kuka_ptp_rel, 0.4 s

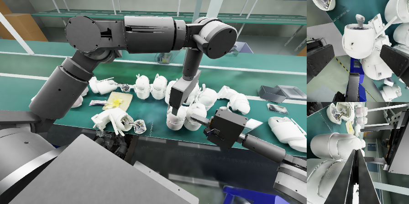R joints 158 -56 -1 111 45 -7 115, 459 -8 201, 25 95 -21, 7 20 98, 0. L joints -37 108 31 -47 -144 88 -134, 480 68 210, 1 0 -100, 99 -17 1, 86. Torso joints 496. Base. Head 27 48. Camera 144 34 586, 60 31 -74, 46 -89 0

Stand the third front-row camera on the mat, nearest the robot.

L: PTP_REL {A1 2.30, A2 -1.22, A3 1.33, A4 -4.65, A5 1.18, A6 -5.29, A7 -0.63}
